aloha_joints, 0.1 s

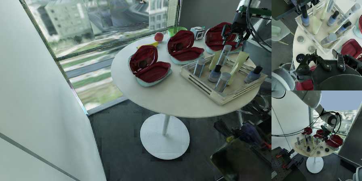R joints -33 42 7 -83 9 102 12, 578 -229 114, -22 38 -90, 67 73 15, 69. Camera 146 562 500, 67 -26 -70, -43 -90 -8
[-0.575, 0.730, 0.131, -1.447, 0.165, 1.784, 0.209, 0.78]

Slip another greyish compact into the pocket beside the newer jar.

[-0.632, 0.842, 0.119, -1.309, 0.230, 1.641, 0.256, 0.77]
